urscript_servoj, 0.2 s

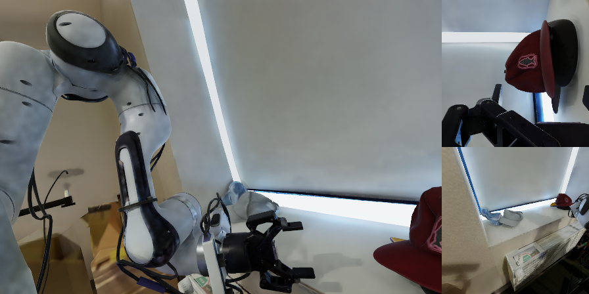R joints -9 25 -9 -153 -127 97 88, 384 -344 117, 35 -94 -2, -1 2 -100, 86. Camera 43 -472 340, 78 62 2, 61 -76 -25
servoj([-0.1573, 0.4402, -0.1573, -2.6709, -2.2179, 1.6870, 1.5395])
rq_move(2)

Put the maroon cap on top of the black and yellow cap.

servoj([-0.1552, 0.4140, -0.1611, -2.6924, -2.2387, 1.6638, 1.5475])
rq_move(1)
